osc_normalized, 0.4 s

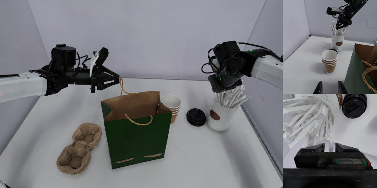R 424 -305 228, 57 -16 -81, -15 95 -29, 22. L 375 102 289, 23 -95 -21, -97 -24 0, 22. Camera -149 14 676, 75 -1 -66, 2 -100 3

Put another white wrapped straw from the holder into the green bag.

[0.026, -0.005, -0.037, -0.003, -0.005, -0.001, 0.52, 0.000, 0.000, 0.000, 0.000, 0.000, 0.000, 0.52]
